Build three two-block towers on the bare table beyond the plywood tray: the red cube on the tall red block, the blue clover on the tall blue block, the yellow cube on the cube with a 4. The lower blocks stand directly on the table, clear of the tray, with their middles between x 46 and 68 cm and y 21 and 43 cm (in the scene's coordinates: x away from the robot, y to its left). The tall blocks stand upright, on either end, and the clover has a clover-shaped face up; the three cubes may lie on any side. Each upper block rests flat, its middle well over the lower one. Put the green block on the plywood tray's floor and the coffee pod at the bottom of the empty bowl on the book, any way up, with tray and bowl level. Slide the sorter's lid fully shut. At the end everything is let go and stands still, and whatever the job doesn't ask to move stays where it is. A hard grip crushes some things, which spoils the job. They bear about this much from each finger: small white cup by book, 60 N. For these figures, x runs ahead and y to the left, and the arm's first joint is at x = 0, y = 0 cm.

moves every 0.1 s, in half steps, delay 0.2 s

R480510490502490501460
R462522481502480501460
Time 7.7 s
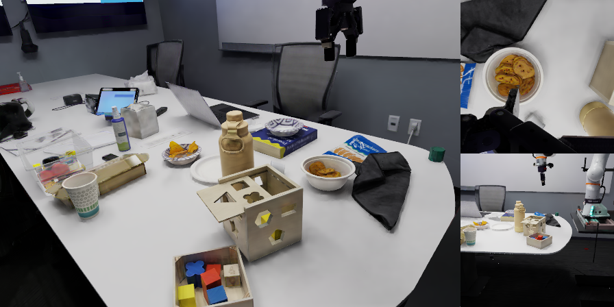C525 R560529419506599488425496434087e616418332

R429540465503462502460
R403556452505448504468
R382568444506438505478
R373574439505432506488
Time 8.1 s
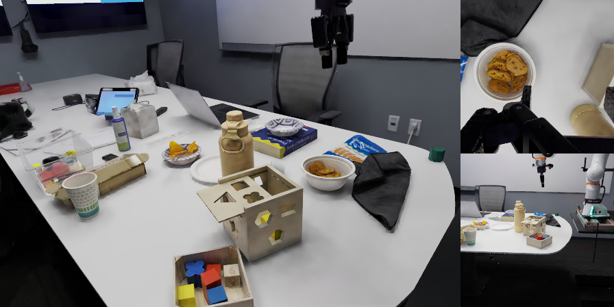C525 R552533415507599490435497424057e614418333

R371576438505430506500
R370578439504428508500
R369578441502428507500
R369578441502428507500
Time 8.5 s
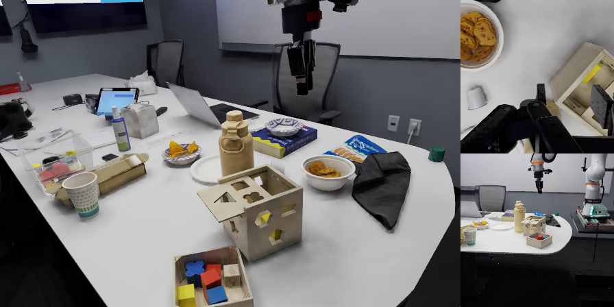C525 R533543404507600495464498407044e606419337

R366574444501428508500
R361572448501428508500
R366570454501430508500
R371566458502434507500
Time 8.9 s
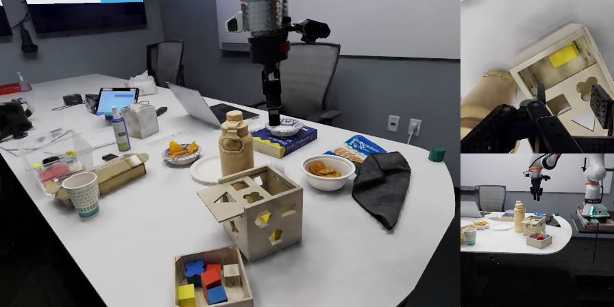C525 R515554393505600499500499400044e595422342

R386560467501442506500
R397554473501448506500
R414542484502458504500
R427534489502464504500
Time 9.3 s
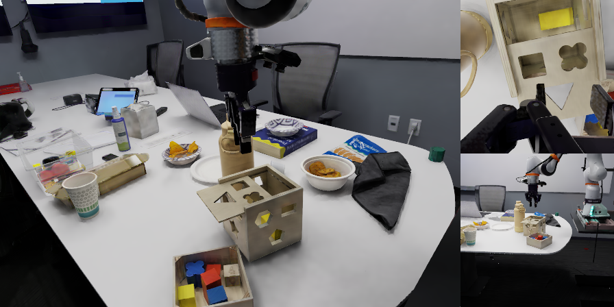C525 R498563385502600499529498404044e584426347

R448522498502476504500
R466512504502484504500
R478504508503490502500
R485500509503492502500
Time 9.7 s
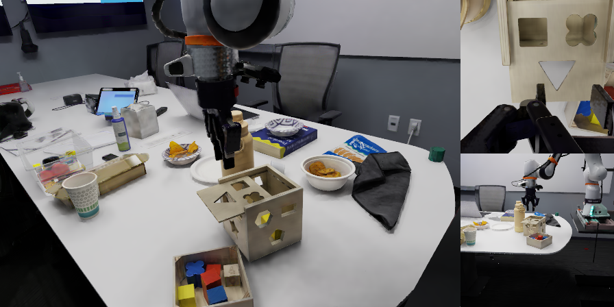C525 R491568382501600499541499409044e578429350

R488498509502494501500
R489498507
R491498505
R494500505
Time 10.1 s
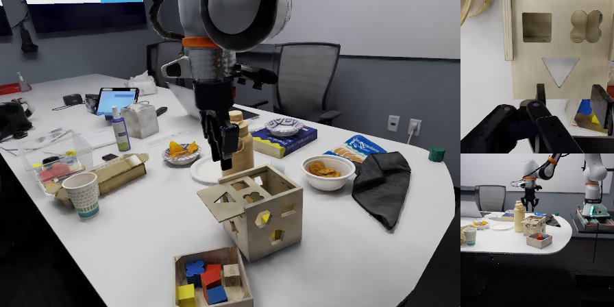C525 R490568383500600499543499410044e577430350

R498502503
hold
hold
hold
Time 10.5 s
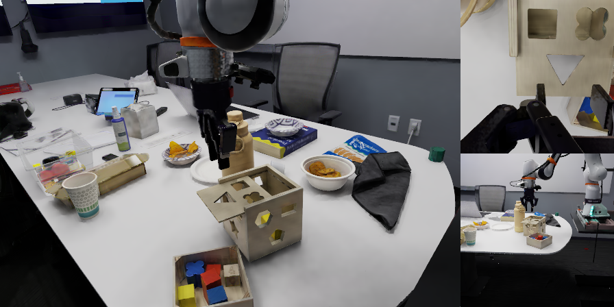C525 R489568383500600500544500410044e576430350

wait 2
R483508489
R464518477
R443530463
R427540451
R430540453
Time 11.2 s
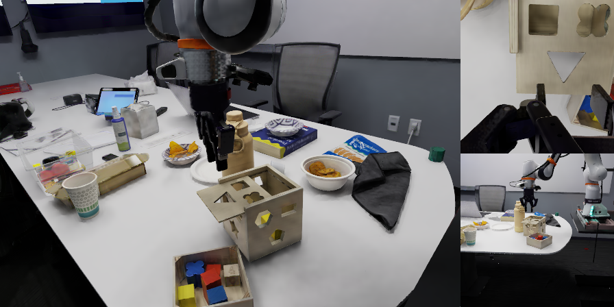C525 R486569382500600500545500411044e574432351

R433554458
R440566466
R454580477
R467590487
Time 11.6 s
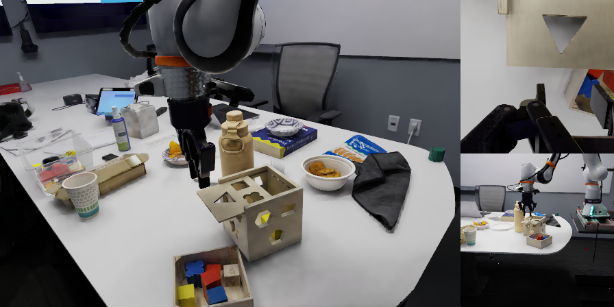C525 R477575375500600499546499411044e567437352

R492584501
R510576513503506500500
R533548523503506500500
R549524528503506502500
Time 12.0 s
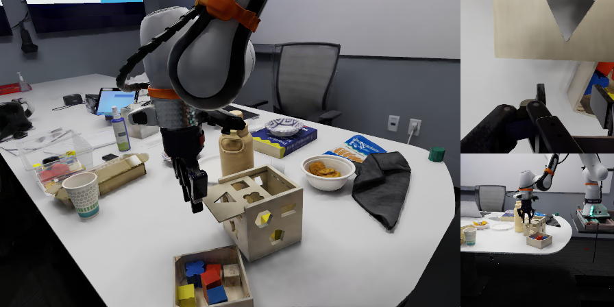C525 R475588373501600499546499411044e560443354

R558504527
R563494523
R564488519
R553484513
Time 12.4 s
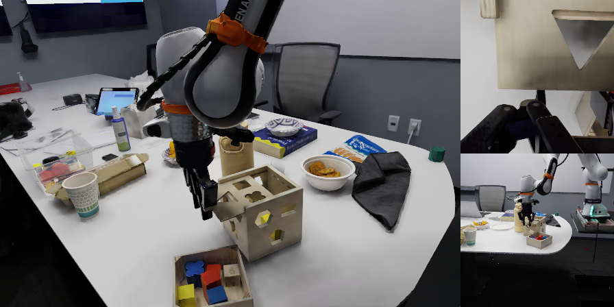C525 R480593378500600500544500410044e559445356

R548482510
R545482507
R545482507
R542482508
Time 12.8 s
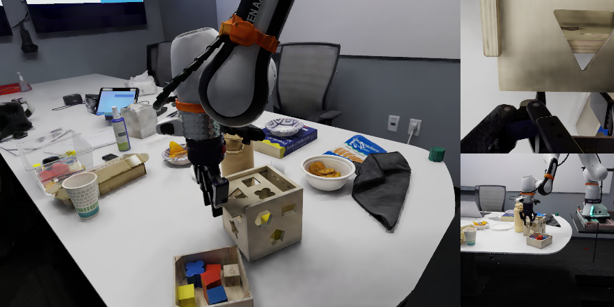C525 R484593380500600500544500410044e561444357

R542484508
R541484506
R541484506
R536484505
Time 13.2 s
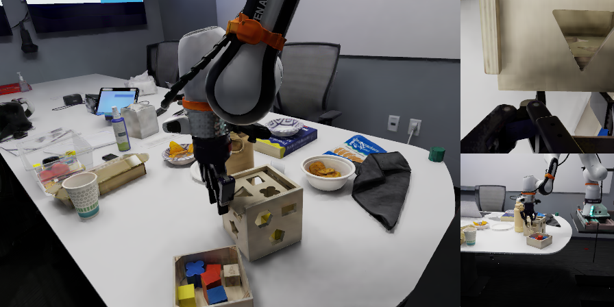C525 R487593381500600500544500410044e562443358

R533484503
R527484501
R524484498
R523484500
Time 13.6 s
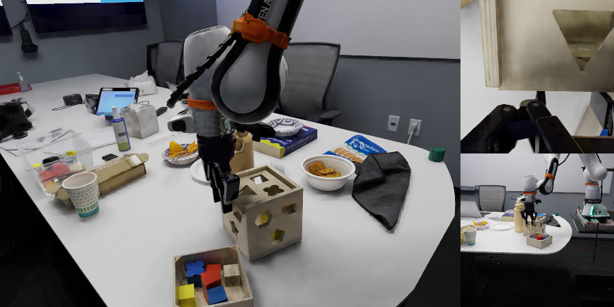C525 R489593382500600500544500410044e563442358

R521484499
R520486500
R516488499
R508494499
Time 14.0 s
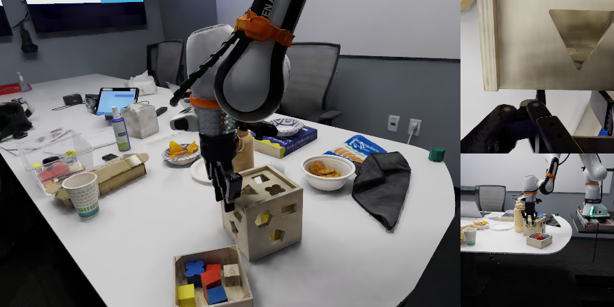C525 R491592382500600500544500410044e564441358

R504498498
hold
R497504500
R497504500
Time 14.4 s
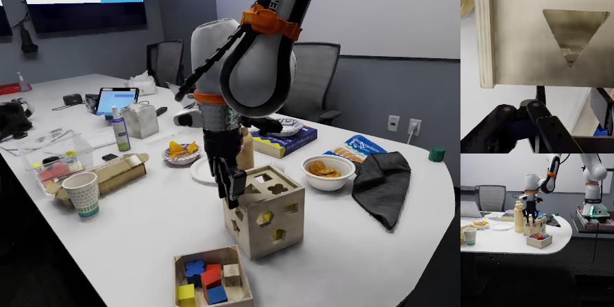C525 R492590382499600500544501410044e566440357

R497504500
R497504500
R497504500
R497504500
R497504500
R497504500
R497504500
R497504500
R497504500
R497504500
R497504500
R497502500
R496502502
R496500502
R496498502
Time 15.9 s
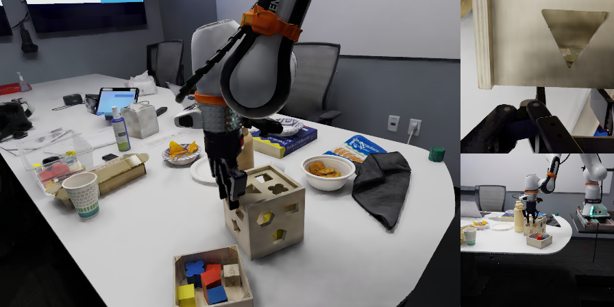C525 R492591382500600500544500410044e566440357

R496498499
R497498498
R497498498
hold
